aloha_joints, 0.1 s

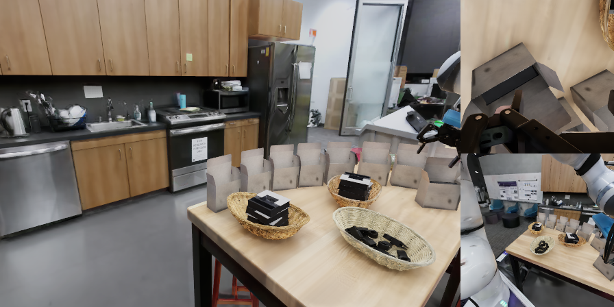R joints -16 2 -32 -122 25 135 0, 437 -414 164, 33 1 -94, 85 43 31, 88. Camera 77 516 423, 84 -45 -31, -47 -88 1
[-0.283, 0.035, -0.560, -2.126, 0.436, 2.353, 0.004, 1.00]

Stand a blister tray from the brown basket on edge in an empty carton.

[-0.271, 0.014, -0.550, -2.160, 0.600, 2.318, 0.241, 1.00]
